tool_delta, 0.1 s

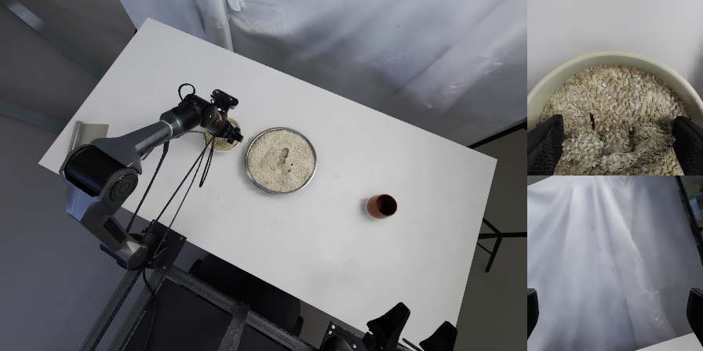R 277 466 -132, 45 -35 82, 88 32 -35, 100. L -124 728 348, 13 97 22, 85 0 -52, 69. Camera 786, 0 96 26, 100 0 0

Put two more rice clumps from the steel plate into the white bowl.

R500500500 L509520467499499503499
